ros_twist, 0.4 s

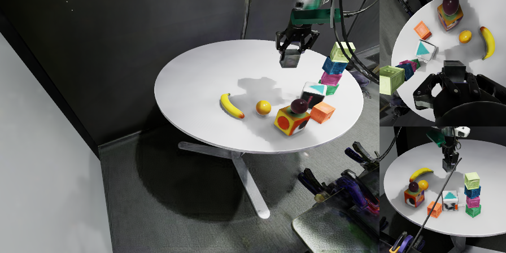R 618 -81 182, -2 2 -100, 54 84 0, 54. Camera 147 537 533, 66 -24 -71, -42 -90 -8

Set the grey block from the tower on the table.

twist: {linear: {x: 0.081, y: 0.144, z: -0.190}, angular: {x: 0.00, y: 0.00, z: -0.01}}
gripper: {position: 0.015}
